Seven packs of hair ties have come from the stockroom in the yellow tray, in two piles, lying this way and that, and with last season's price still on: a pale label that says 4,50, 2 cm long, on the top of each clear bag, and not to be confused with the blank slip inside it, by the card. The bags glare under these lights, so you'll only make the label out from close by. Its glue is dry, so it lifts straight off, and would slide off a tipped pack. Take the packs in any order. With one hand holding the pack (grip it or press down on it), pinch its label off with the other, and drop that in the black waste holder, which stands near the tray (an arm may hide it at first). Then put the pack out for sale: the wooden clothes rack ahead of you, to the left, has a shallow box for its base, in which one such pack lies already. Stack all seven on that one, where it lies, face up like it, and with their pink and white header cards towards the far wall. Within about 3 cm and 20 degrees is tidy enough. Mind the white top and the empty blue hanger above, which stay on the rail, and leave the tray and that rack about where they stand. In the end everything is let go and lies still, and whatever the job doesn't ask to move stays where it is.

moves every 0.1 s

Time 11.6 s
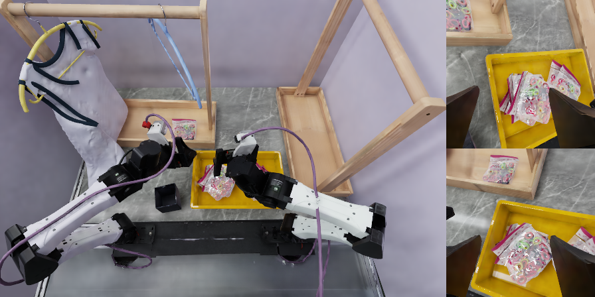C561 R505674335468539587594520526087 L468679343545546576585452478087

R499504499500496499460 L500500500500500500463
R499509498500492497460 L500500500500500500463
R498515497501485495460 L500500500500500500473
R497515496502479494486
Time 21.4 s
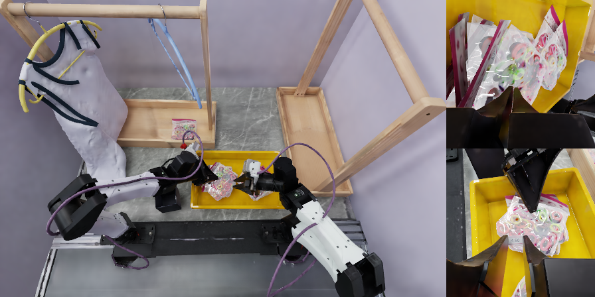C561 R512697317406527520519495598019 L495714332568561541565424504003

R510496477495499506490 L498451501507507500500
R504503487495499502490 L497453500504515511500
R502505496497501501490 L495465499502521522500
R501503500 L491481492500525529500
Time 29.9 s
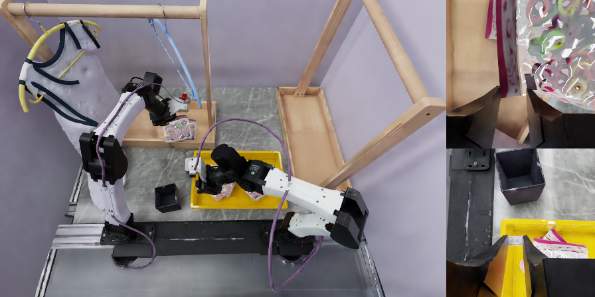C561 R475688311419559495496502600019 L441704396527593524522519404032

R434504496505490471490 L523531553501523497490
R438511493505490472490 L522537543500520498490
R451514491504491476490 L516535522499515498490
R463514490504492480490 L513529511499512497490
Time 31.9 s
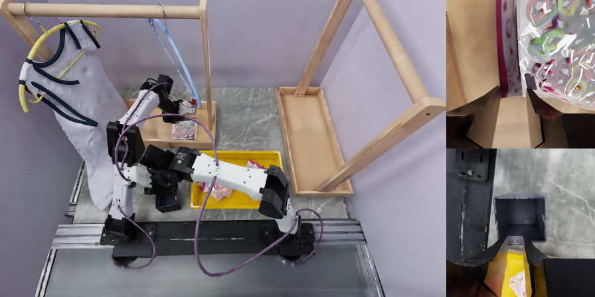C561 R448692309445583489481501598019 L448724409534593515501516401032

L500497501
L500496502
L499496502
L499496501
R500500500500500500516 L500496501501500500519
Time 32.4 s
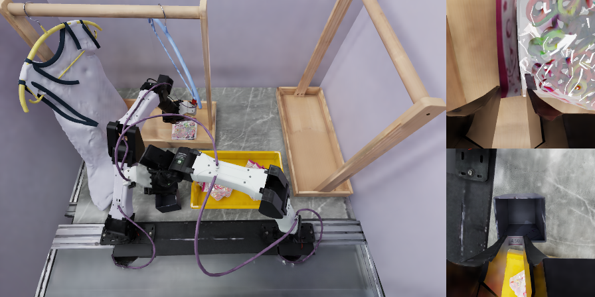C561 R448692309445583489481501598020 L448724409534593515501516401033

R500500501500500500516 L500496501501500500519
R500500501500500500514 L500496501501500500516
L499496501
L500496501
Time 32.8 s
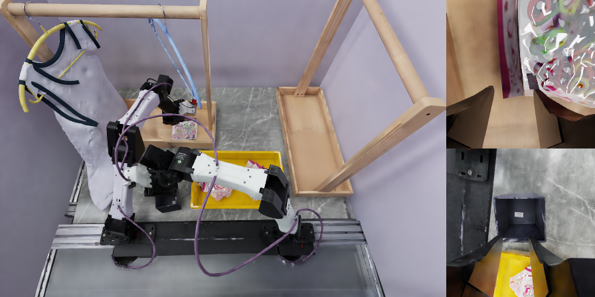C561 R448692309445583489481501598034 L448724409534593515501516401050

L500497501
L500496501
L500497501
L500497501
R508494506500501502500 L500485502503500500500
R517488513501502505500 L500474503505500499500
R534479526501504511500 L497453495504495495500
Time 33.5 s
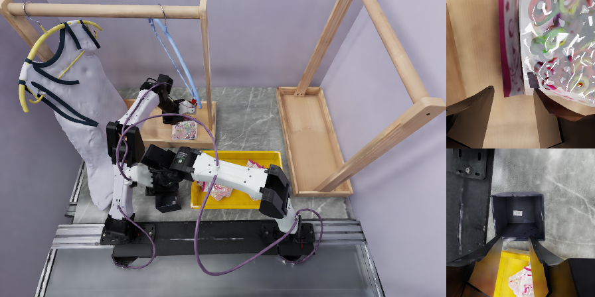C561 R451694311446584489482501598034 L448722410534593516501517401050

R549467536502506517500 L494435486503490491500
R556460544504508525500 L488433465500483486500
R554460547506508531500 L482440447496478482500
R550483544506507533500 L479460432493475479500
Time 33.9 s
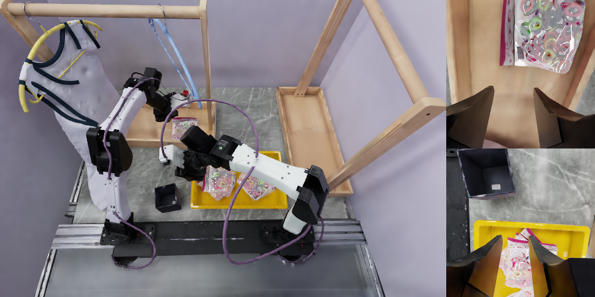C561 R472688325432574500496497600034 L444702398541588523515518403050

R546503542505506532500 L484471435495474477500
R539523539505506531500 L494482437497474475500
R534529537507505531500 L502486439499475474500
R521532528508503530500 L515489442501476474500
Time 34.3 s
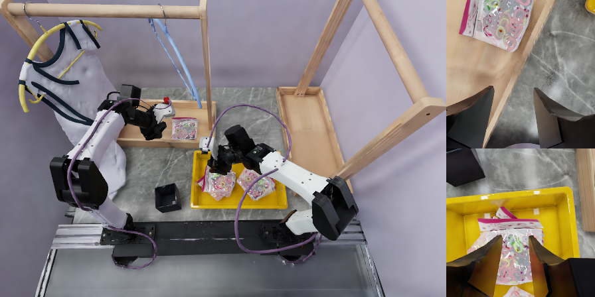C561 R491702337420558511512498599034 L439696373551580531541509409050

R510530522510502528500 L525490445503477473500
R497515513509499522500 L539493450505478474500
R489504507506497516500 L550497454505480474500
R488495504504497511500 L560499462506481475500
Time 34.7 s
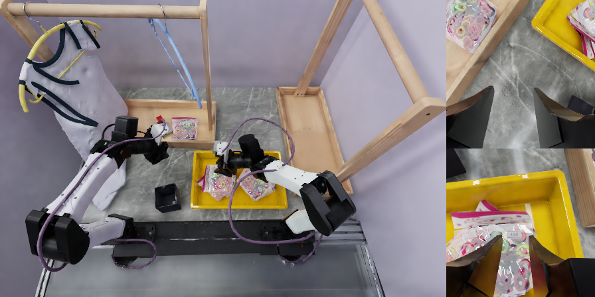C561 R493711342412545516515494599034 L450695351561566543556502417050

R492496500502497507500 L560501470507479477500
R497499496499498505500 L562503477507478478500
R499502494498498503500 L562503482508477479500
R500502493497498503500 L563503487509476480500
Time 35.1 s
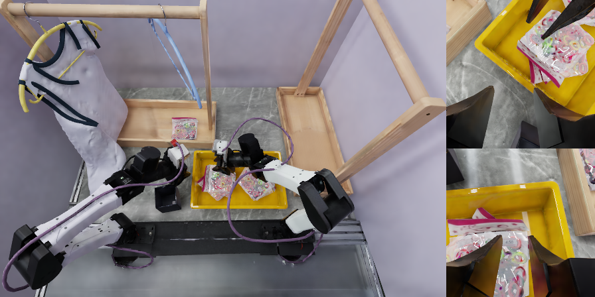C561 R492710343411542516514492599034 L471699334569553550560496420050

R500502493497499502500 L564502491510475481500
R500502493497499502500 L563506494511475482500
R501502494497499502500 L561511497511475483500
R501502494498499502500 L542515506510477486500
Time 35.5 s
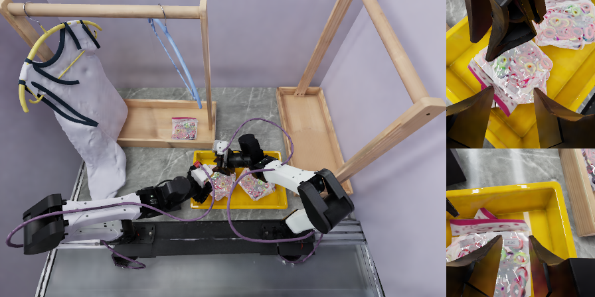C561 R492711342410541515513494599034 L492706322569543558565497424050

R501502496 L526515513508479487500
L509508519506482489500
L503504516504486492500
R500498501 L501502512503490495500
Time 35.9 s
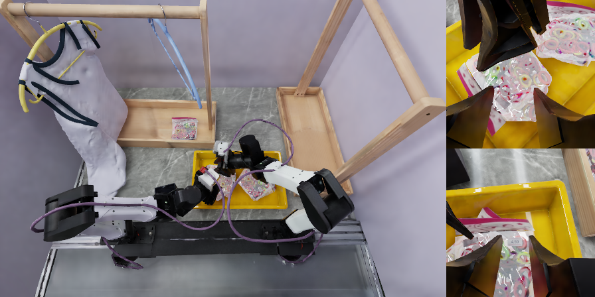C561 R492711341410540514513495599034 L496709325564536567573496432050

L500503509502493497500
L499506507501494498500
L498507507501494499500
L498507506501494500500
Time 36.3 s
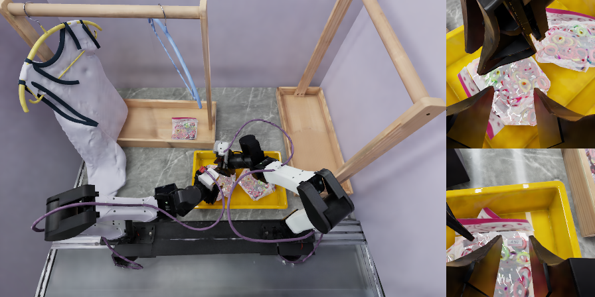C561 R492711341410540514513495599034 L497708325564534568574495433050

L497508506500495500500
L497509506500495500500
L497508505500496500500
L498504503500497500500
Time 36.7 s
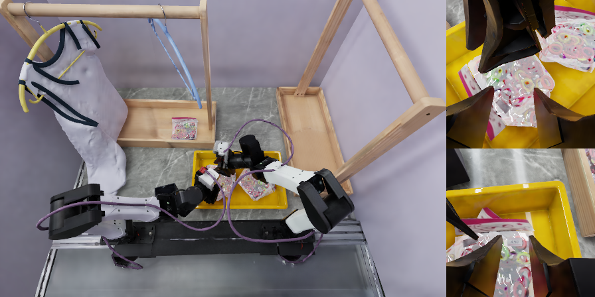C561 R492711341410540514513495599034 L496710326562535570576496435050

L499500502
L500498501
hold
hold
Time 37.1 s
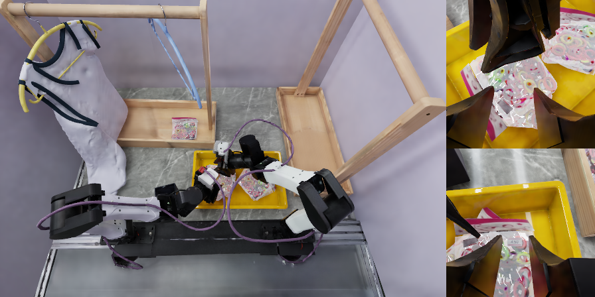C561 R492711341410540514513495599034 L496710327561534571577496436050

hold
hold
R500504500499500499500 L504505503500500501460
R499508501498500498500 L506508506499500502460
R499511501497500498500 L508511508499501503467
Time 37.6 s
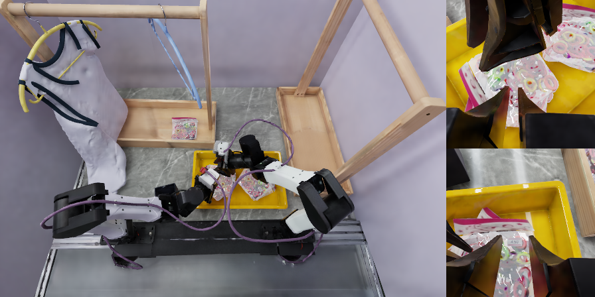C561 R492711341410540514513495599034 L496713327560536571577497436010

R498513501496500497500 L509507508500501502494
R499515500496500497500 L510500508500501500500
R499514500496500497500 L511497505
R499513501496500497500 L509500504500502501500
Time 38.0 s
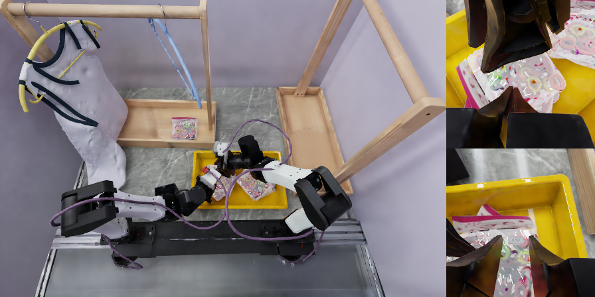C561 R492714341410542513513497599034 L496716328559538572578498437002

R499514500496500497500 L508502503
R499514500496500497500 L506505502499502503500
R499510501497500498500 L505504502499502503500
R499507501 L504504502499502503500
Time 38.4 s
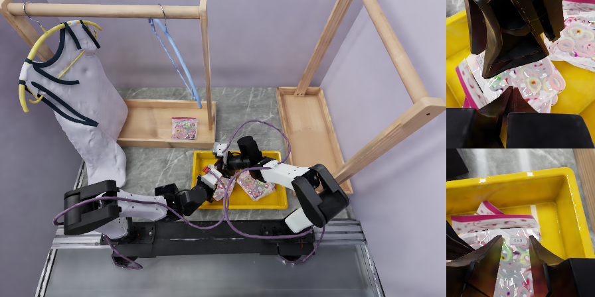C561 R492716341411544512513500599034 L497716328559537572578498437002

R498505501 L503504501499502503500
R498505501 L503504501499502504500
R498505501 L503504501499502504500
R498505501 L503504501499502504500
R499504501 L502504501499502503500
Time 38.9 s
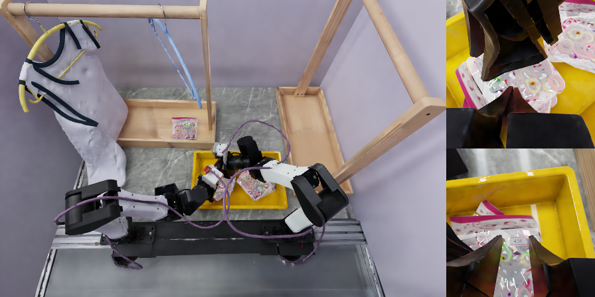C561 R492717341411544512513500599034 L498716329559538572578498437002

R499503502 L501504500499502503500
R500502502 L500504499499502503500
R500502501 L500503499
L499503499
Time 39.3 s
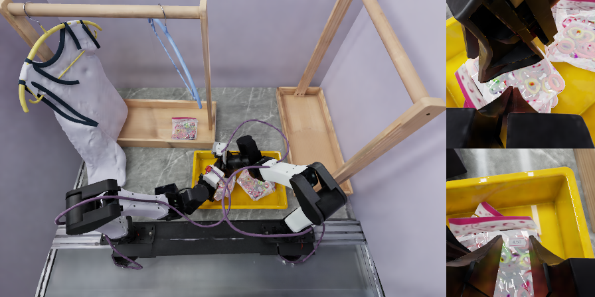C561 R492717341411544511513500599034 L498716329559539571577499436002

R501502499 L499503499
R501502499 L499502499
R501502499 L499502499
L499502499
L499502499
L499502499
L499502499
L499502499
R501500500500500500477 L499501499
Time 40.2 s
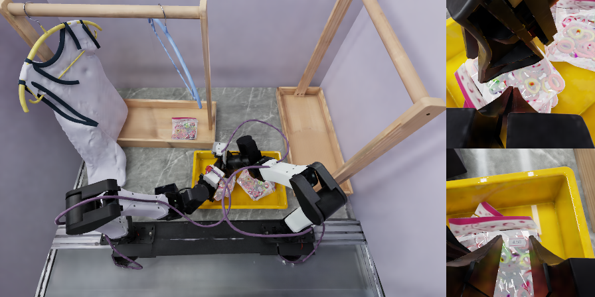C561 R492717341411544511513500599031 L498717329559539571577499436002

R500499500500500501477 L500500500500500500500
R500499499500500501483
R500499498500499501492
R500499498500499501492
R500499498500499501492
R499499498
R499499498
R499499498
R499499498
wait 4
R499492499502499502490
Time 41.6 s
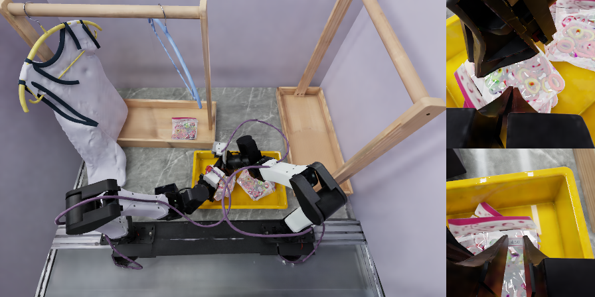C561 R492717342411544512513500599019 L498717329559539570577499436002

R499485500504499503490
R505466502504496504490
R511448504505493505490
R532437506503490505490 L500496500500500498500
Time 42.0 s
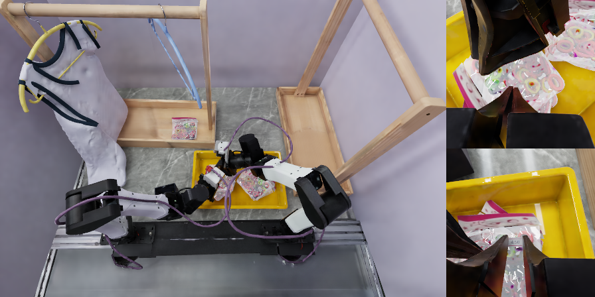C561 R494712341410543509511502599019 L498717329559539570577499436002

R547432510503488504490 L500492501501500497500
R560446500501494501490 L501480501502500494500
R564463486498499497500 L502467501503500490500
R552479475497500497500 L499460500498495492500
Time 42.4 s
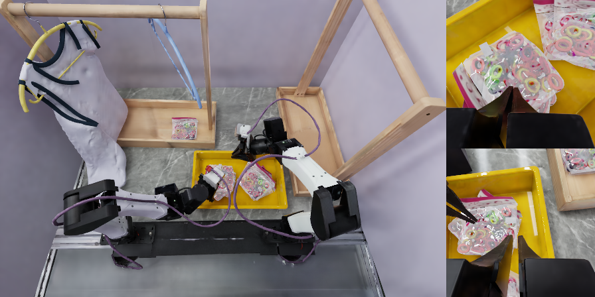C561 R513697346410542511513502599008 L498716328560540569576499435002

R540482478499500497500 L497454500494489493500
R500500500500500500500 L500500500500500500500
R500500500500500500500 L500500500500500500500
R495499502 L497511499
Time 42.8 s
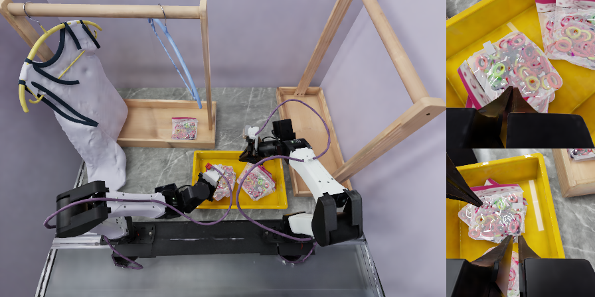C561 R518696343411543511514505599008 L497715328557545569577499436002

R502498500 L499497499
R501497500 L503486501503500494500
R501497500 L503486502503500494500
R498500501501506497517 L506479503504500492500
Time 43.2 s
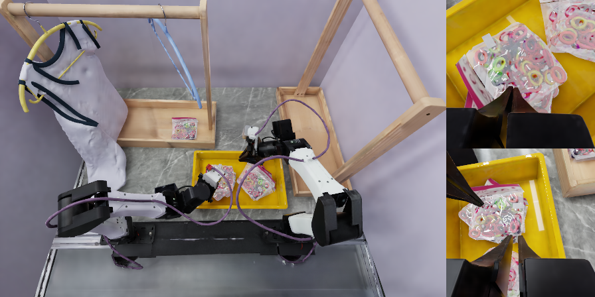C561 R518696343411543511515505599010 L496716327557546568577500436002

R494502501500512493517 L509472504505501489500
R490506504497524487513 L512472507506500487500
R485506509496532482500 L516472510507500486500
R485507516494542480500 L514475510507499487500
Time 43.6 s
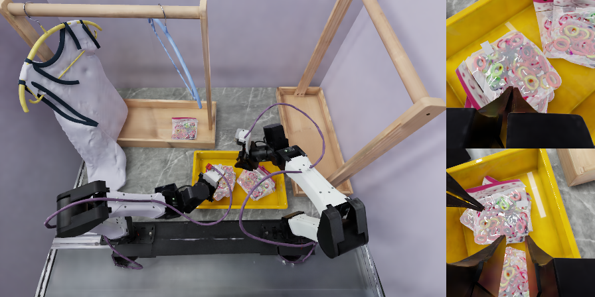C561 R513699340419555520530508595025 L498713328559542568576498435002

R488510522491549479500 L511480509506499490500
R490509525489555479500 L508485507504499492500
R490504529488557480500 L506487506503499493500
R489499530487558483500 L505487506503499493500
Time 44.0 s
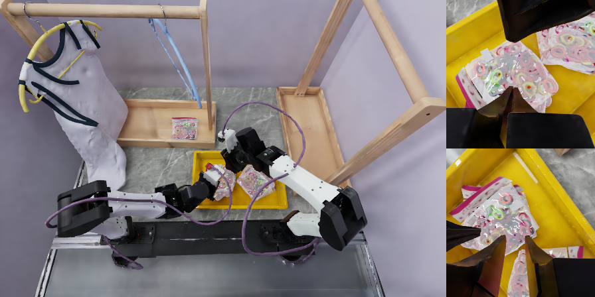C561 R506704342446576537566511574025 L499712329560540569576497435002

R490498526486559484500 L505487505503499493500
R492501520484558486500 L505488505503499494500
R491503514482557488500 L504491503502499495500
R495507510483552491500 L502495502502499497500
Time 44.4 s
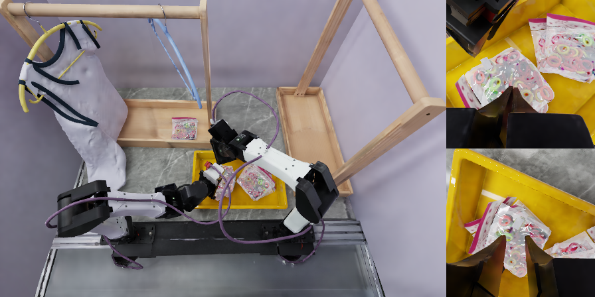C561 R499706348476589539594511532025 L501709330562535570576495435002

R497509506484547492500 L500498501
R503511502489535493500 L498501501
R505511501493525493500 L497503501
R506508501498515494500 L497504500
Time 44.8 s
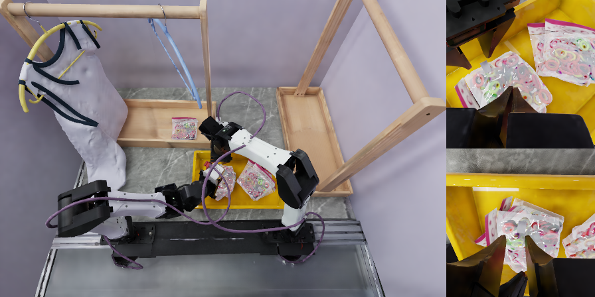C561 R498712347493596528600508498025 L501708330563534570576494435002

R504503504501508495500 L498503500
R502497507504504496500 L498502500
R501495508505502496500
R501494509505502496500
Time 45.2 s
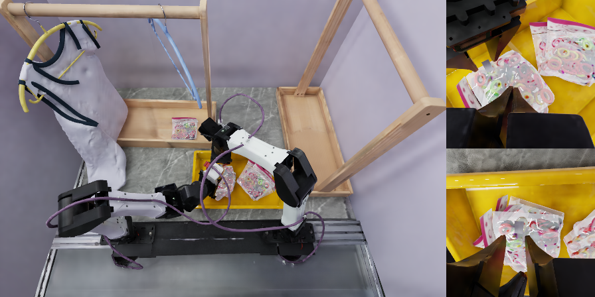C561 R498714346495596526600507493025 L501709330562534571576494436002

R501494509505501496500
R501493509505501497500
R501493508506501497500
R501494507505501497500
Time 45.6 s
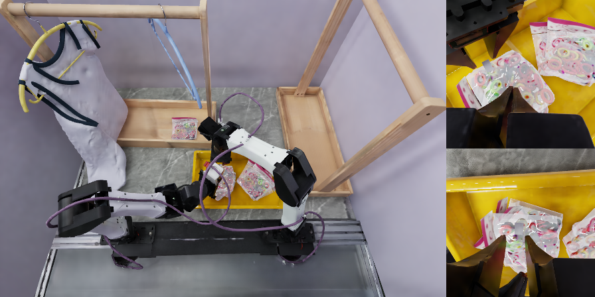C561 R499713348497596528600506492025 L501709330562534571577494436002

R501496505504500497500
R500498503
hold
R501502500
